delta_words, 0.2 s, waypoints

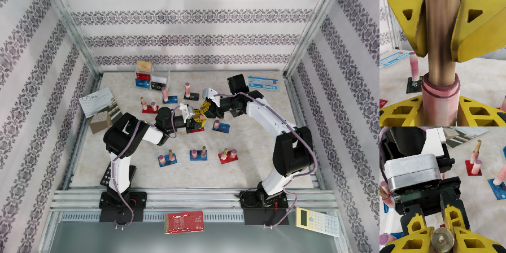R 45 750 507, -85 51 9, 10 0 99, 14. L 49 810 508, 98 0 20, 20 -1 -98, 24. Camera 957, -1 87 50, 100 2 0

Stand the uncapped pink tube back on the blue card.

R tipaway 0 close 14 L close 24
